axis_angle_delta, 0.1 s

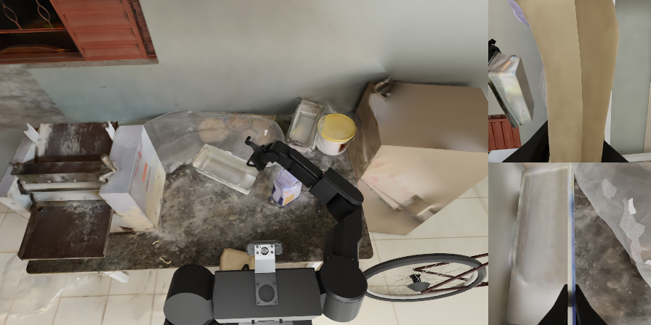R 546 15 216, 18 63 -76, 85 -49 -20, 5. L 158 46 15, 97 -24 -8, -8 3 -100, 27. Camera -123 49 1227, 55 -1 -83, -4 -100 -1

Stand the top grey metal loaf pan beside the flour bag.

right position: -1.8 4.4 -5.2; rotation: 0.02 0.21 0.98 8.8; gripper: 0.0
left position: 0.0 0.0 0.0; rotation: -0.09 -0.12 -0.99 0.1; gripper: 2.6
